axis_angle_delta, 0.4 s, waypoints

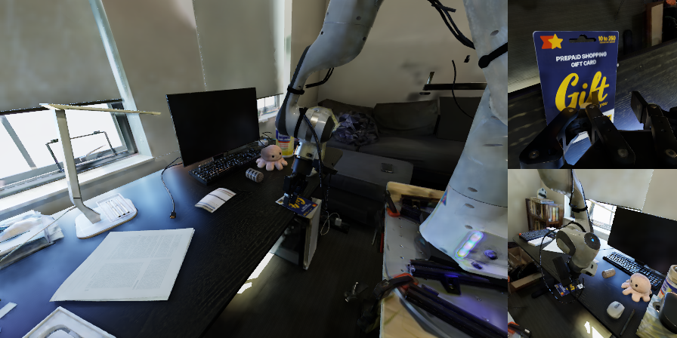R 435 -23 25, 13 47 -87, 20 85 49, 45. Camera 215 531 452, 50 -75 -44, -84 -54 -5

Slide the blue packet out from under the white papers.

position: -2.6 -0.4 -0.5; rotation: -0.82 0.56 0.12 2.6; gripper: 4.5
